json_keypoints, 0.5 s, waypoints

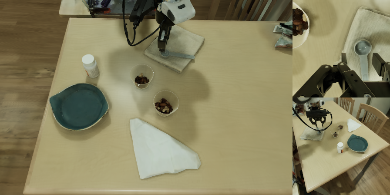R 454 158 105, -2 2 -100, -96 27 2, 48. Camera 946 76 641, -45 2 -89, 1 100 2
{"arm": {"points": [455.6, 155.7, 224.5, 486.3, 149.4, 103.8, 421.2, 167.3, 105.3]}}

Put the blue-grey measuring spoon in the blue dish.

{"arm": {"points": [433.2, 211.1, 224.0, 466.9, 207.6, 104.0, 399.2, 213.8, 104.0]}}
